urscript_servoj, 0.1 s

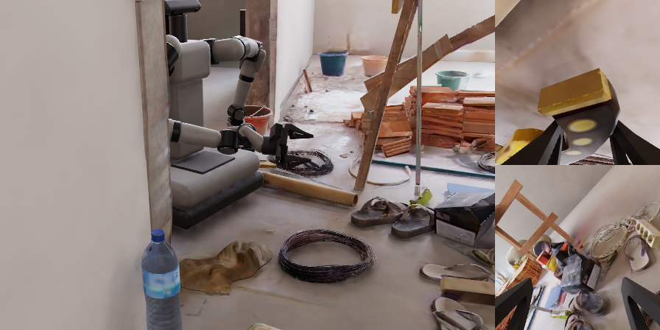R joints -26 52 -48 -111 94 -22 3, 566 -121 372, 92 39 -2, 26 -64 -73, 75. L joints -8 89 -97 -94 -44 26 14, -20 447 46, 19 12 -97, -84 53 -10, 39. Camera 1239 -1474 866, -52 79 -34, 84 55 0
servoj([-0.4484, 0.9081, -0.8367, -1.9420, 1.6437, -0.3906, 0.0497]) # right
rq_move(42) # right
servoj([-0.1396, 1.5611, -1.6872, -1.6378, -0.7677, 0.4577, 0.2444]) # left
rq_move(144) # left

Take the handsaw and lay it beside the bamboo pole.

rq_move(40) # right
servoj([-0.1212, 1.5307, -1.6673, -1.6014, -0.7604, 0.4571, 0.2435]) # left
rq_move(255) # left
